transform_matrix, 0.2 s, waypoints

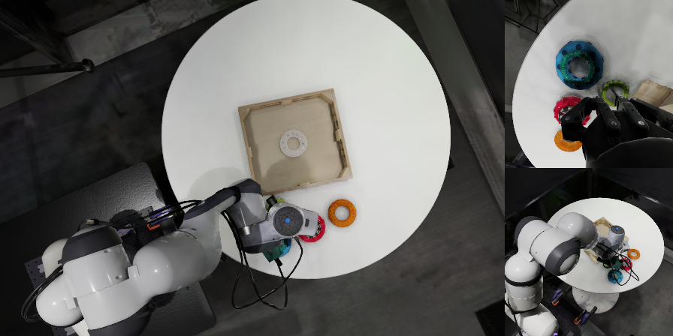R 534 -57 20, 0 -1 -100, -19 98 -1, 27. Camera 475 32 1387, 3 6 -100, 91 -40 0
matrix: -0.983 -0.186 0.003 0.534 -0.186 0.983 -0.007 -0.057 -0.002 -0.007 -1.000 0.020; gripper: 0.027

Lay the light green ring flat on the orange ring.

matrix: -0.983 -0.185 0.004 0.538 -0.185 0.983 -0.004 -0.057 -0.003 -0.005 -1.000 0.017
